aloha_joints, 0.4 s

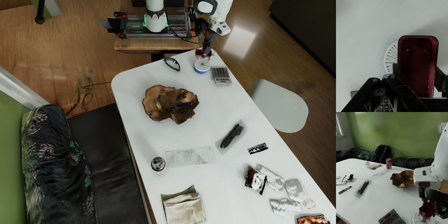R joints 13 8 31 -148 -36 152 -6, 317 293 116, 15 -16 -98, -98 11 -17, 50. Camera 1101 66 878, -45 1 -89, 1 100 0
[0.234, 0.134, 0.537, -2.580, -0.634, 2.645, -0.113, 0.56]

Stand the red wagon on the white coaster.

[0.234, 0.140, 0.536, -2.569, -0.640, 2.641, -0.108, 0.11]
